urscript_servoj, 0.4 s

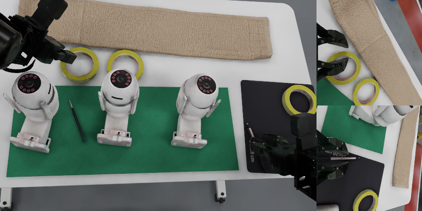R joints -41 -93 85 -115 -82 7 -14, 359 -414 34, 56 11 -82, 20 -98 1, 23. L joints -64 24 -68 -60 51 51 -12, 623 120 27, 39 -32 -87, -64 -77 0, 33. Camera 152 -3 851, 35 -15 -93, -5 -99 14
servoj([-0.7100, -1.6306, 1.4907, -2.0149, -1.4398, 0.1260, -0.2499]) # right
rq_move(194) # right
servoj([-1.1132, 0.4266, -1.1949, -1.0512, 0.8933, 0.8903, -0.2067]) # left
rq_move(168) # left

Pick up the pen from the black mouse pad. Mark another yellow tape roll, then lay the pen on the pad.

servoj([-0.7011, -1.6000, 1.5014, -1.9790, -1.4310, 0.1090, -0.2438]) # right
rq_move(196) # right
servoj([-1.1053, 0.4164, -1.2017, -1.0299, 0.8852, 0.8713, -0.2163]) # left
rq_move(165) # left
